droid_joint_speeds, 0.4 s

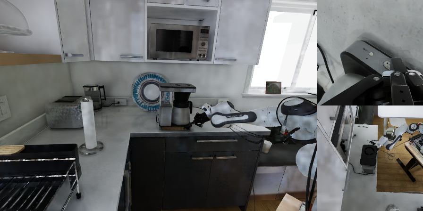R joints -70 80 64 -80 -56 164 -79, 805 -303 215, 75 15 -64, -63 44 -64, 0. Camera 62 627 716, 76 -58 -30, -60 -80 3

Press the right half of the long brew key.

[0.05, 0.00, -0.02, 0.04, 0.02, 0.01, 0.01, 1.00]
